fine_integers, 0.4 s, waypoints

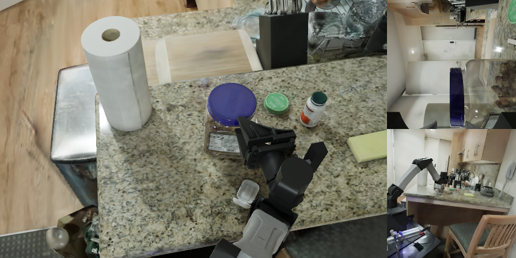R 569 160 171, 70 71 -1, -1 0 -100, 41. Camera 144 6 817, 47 30 -83, 55 -83 1
56867,16041,17149,-14852,6167,-5961,4145

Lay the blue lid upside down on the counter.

57597,16931,16876,-14815,6641,-6292,4162
